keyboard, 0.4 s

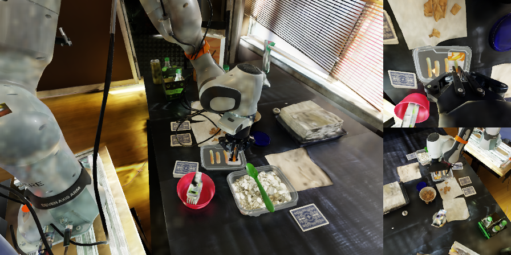R 150 550 483, -1 100 0, 100 1 2, 12. Camera 572, -2 65 76, 100 2 0

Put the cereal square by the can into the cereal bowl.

> r53 w4 z11
